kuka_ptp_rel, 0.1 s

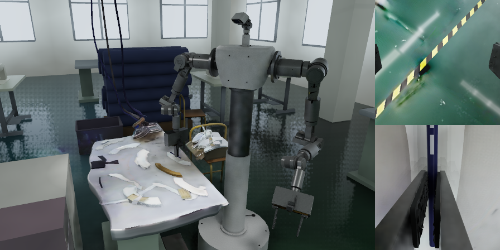R joints 89 -62 -104 -116 28 105 -45, 162 -376 34, 0 0 -100, 94 -35 0, 5. L joints -79 -88 105 -100 15 46 -21, 538 419 26, 71 -1 -70, 0 -100 1, 94. Torso joints 409. Base. Head -50 50. Camera 1618 549 877, -81 -47 -34, -50 87 0

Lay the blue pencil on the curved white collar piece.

R: PTP_REL {A1 0.00, A2 -0.15, A3 -0.21, A4 0.31, A5 -0.16, A6 -0.35, A7 0.00}
R: GRIP(0.0)
